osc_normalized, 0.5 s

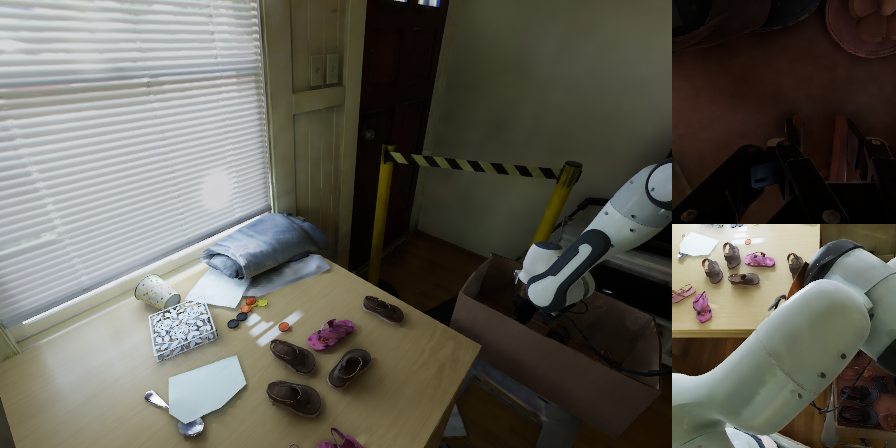R 500 -219 -103, -5 1 -100, -2 100 1, 38. Camera 176 702 754, 73 -45 -52, -51 -86 3

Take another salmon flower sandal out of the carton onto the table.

[0.002, 0.003, 0.064, 0.000, 0.000, 0.000, 1.00]
